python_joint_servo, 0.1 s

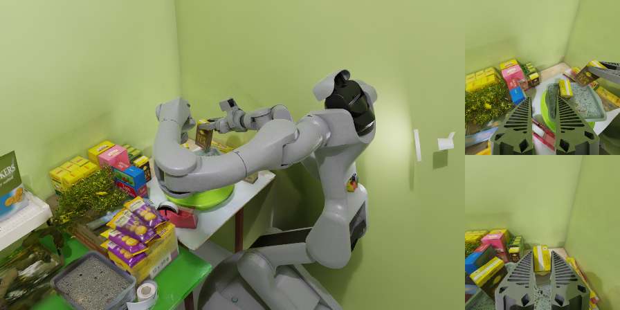R joints -73 7 -24 -143 16 -74 -45, 580 -113 319, 91 -10 -41, -11 -99 0, 44. L joints -19 76 84 -128 -117 47 34, 572 130 334, 58 -34 -74, -51 -86 0, 61. Camera -368 1018 1163, 48 -67 -56, -81 -58 0
right.servo_j([-1.270, 0.120, -0.410, -2.501, 0.286, -1.283, -0.787])
right.gripper.move(0.044)
left.servo_j([-0.335, 1.321, 1.467, -2.232, -2.048, 0.827, 0.595])
left.gripper.move(0.061)

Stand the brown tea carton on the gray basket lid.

right.servo_j([-1.314, 0.112, -0.462, -2.543, 0.278, -1.289, -0.815])
right.gripper.move(0.037)
left.gripper.move(0.062)
